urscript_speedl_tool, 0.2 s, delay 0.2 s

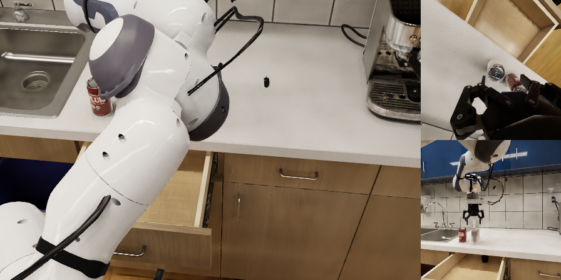R -209 735 980, 0 100 -1, -88 0 -48, 86. Camera 1062, 0 70 71, 100 0 0

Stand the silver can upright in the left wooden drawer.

speedl(in_tool([0.001, -0.008, 0.065, 0.00, 0.00, 0.00]), a=5)
rq_move(1)
